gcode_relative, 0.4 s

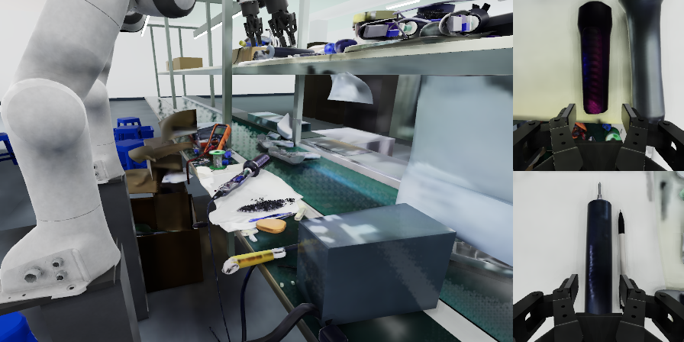R 691 39 512, 41 5 -91, 10 -99 -1, 47. L 681 301 534, 22 2 -97, 4 -100 -1, 52. Camera 147 -904 399, 38 86 -34, 91 -41 0

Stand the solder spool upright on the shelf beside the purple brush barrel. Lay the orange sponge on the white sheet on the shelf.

T1 G91 G1 X-33.8 Y-14.5 Z28.5 A1.7 B0.2 C-1.5 S47.3
T2 G91 G1 X-36.2 Y-6.5 Z5.0 A0.0 B0.0 C-0.5 S52.4
